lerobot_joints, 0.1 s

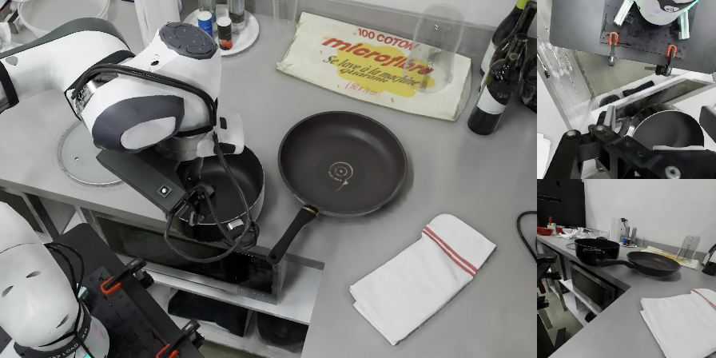R joints -3 -49 -12 -149 -6 91 -19, 245 -70 370, -16 9 -98, -16 98 12, 88. Camera 7 -547 1151, 40 43 -81, 73 -68 1
{"j1.pos": -2.9, "j2.pos": -49.0, "j3.pos": -11.5, "j4.pos": -148.7, "j5.pos": -5.7, "j6.pos": 90.7, "j7.pos": -19.1, "grip.pos": 100}

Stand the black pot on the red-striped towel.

{"j1.pos": -1.1, "j2.pos": -48.7, "j3.pos": -9.4, "j4.pos": -151.1, "j5.pos": -4.0, "j6.pos": 94.0, "j7.pos": -17.7, "grip.pos": 100}
